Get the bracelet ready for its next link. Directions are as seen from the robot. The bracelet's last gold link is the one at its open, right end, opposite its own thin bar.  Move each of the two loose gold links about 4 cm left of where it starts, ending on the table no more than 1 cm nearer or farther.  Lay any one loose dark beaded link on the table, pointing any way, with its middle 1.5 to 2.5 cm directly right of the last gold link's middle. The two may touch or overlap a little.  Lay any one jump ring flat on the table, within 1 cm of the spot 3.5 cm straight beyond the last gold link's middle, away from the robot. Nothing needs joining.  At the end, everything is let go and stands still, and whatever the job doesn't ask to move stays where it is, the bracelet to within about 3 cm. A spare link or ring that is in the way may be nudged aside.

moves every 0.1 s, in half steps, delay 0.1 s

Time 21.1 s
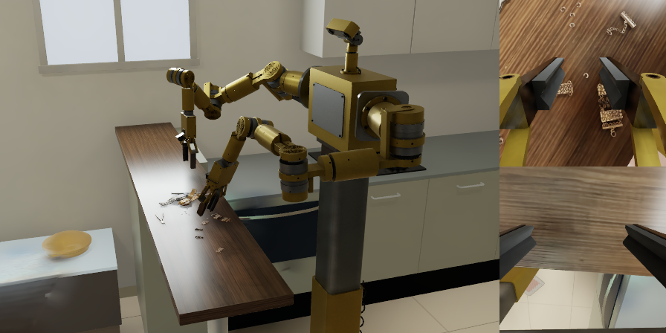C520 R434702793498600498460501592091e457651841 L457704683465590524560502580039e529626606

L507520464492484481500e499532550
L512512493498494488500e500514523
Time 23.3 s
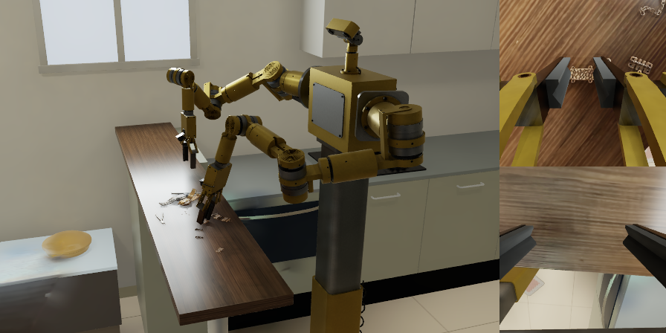C520 R434702793498600498460501592091e457651841 L458707679472594519555500583025e529631611

L499490493
L498498497
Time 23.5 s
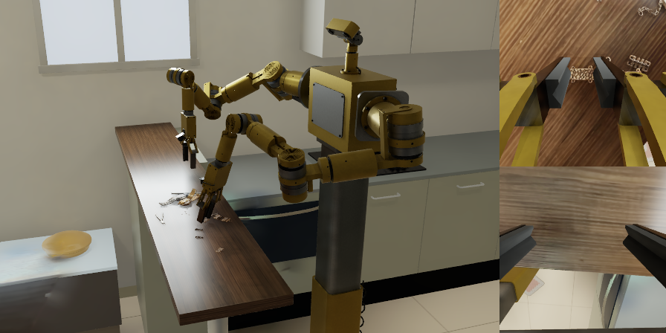C520 R434702793498600498460501592091e457651841 L458706678472594519555500583025e529630611

hold
hold
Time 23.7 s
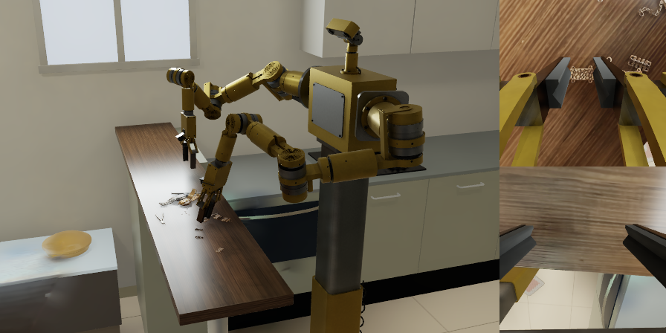C520 R434702793498600498460501592091e457651841 L458706678472594519555500583025e529630610

L504500489
L508502481
L507504477
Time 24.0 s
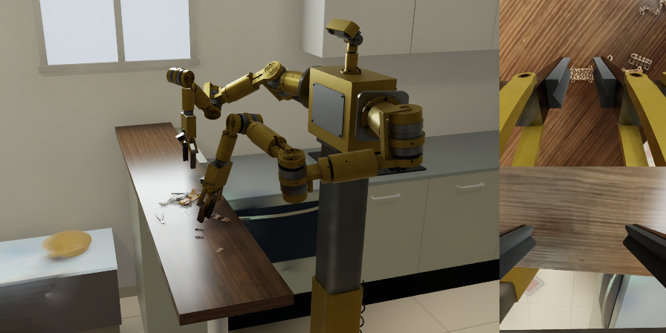C520 R434702793498600498460501592091e457651841 L459706676471594519556500583025e529631608

L507504479
L506504482
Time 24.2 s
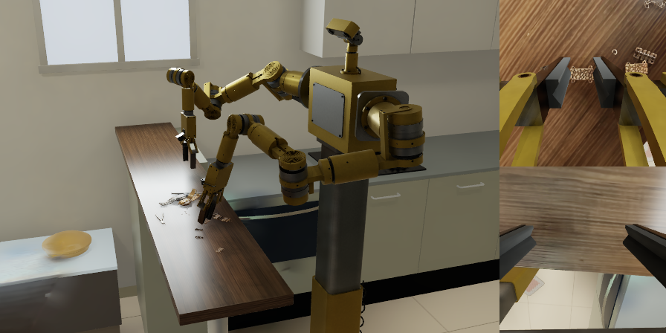C520 R434702793498600498460501592091e457651841 L460706674472594519555500583025e529631606

L505504483
L505504483
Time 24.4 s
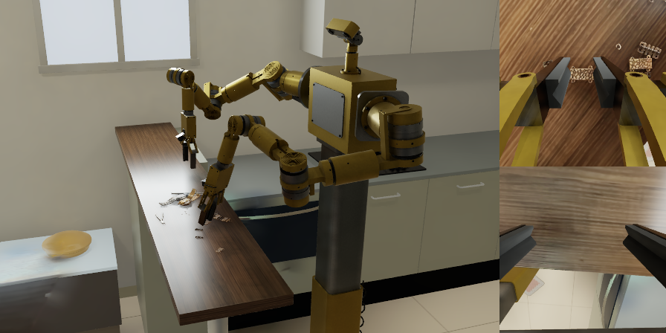C520 R434702793498600498460501592091e457651841 L460706672472594519555500583025e530632605

L504502489
L503502490
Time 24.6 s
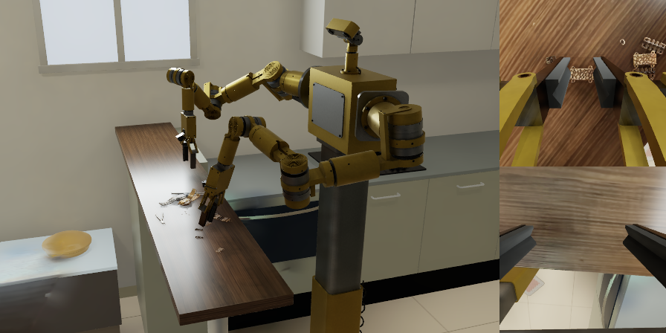C520 R434702793498600498460501592091e457651841 L461707671472594519555500583025e530632603

L503504490
L503506490
